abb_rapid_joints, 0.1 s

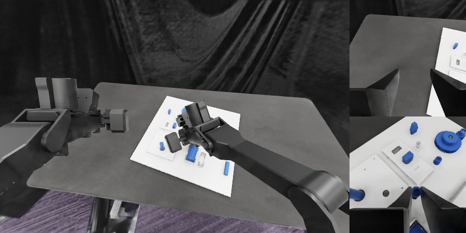R joints 31 117 82 -15 0 0, 452 26 67, 55 33 -76, 52 -86 0, 9. L joints 5 81 63 -24 0 0, 408 283 194, 75 6 -66, 8 -100 0, 43. Camera 131 31 555, 63 7 -77, 10 -99 -1
T_ROB_R: MoveAbsJ [31.1,116.8,82.0,-14.7,0.1,0.1], vmax, fine, tool0;
T_ROB_R: g_MoveTo 9.3;
T_ROB_L: MoveAbsJ [4.8,80.7,63.4,-23.9,0.3,0.3], vmax, fine, tool0;
T_ROB_L: g_MoveTo 42.6;

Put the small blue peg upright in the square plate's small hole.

T_ROB_R: MoveAbsJ [35.5,120.4,87.1,-18.7,0.1,0.1], vmax, fine, tool0;
T_ROB_R: g_MoveTo 0.0;
T_ROB_L: g_MoveTo 43.0;
